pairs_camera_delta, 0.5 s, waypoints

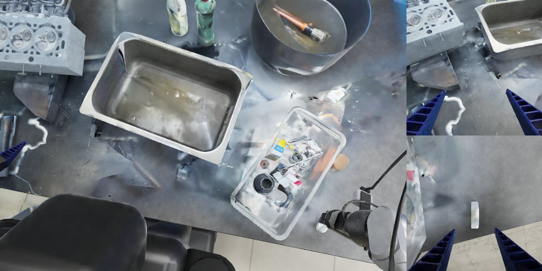R 394 280 739, 2 25 97, 88 45 -13, 66. L -558 -4 688, 43 -55 71, 85 51 -12, 103. Camera 874, -2 -24 -97

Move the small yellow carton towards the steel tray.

R: position x=-4 y=-15 z=-27 rotation rx=+0.2 ry=+0.1 rz=-0.2 grip=+2
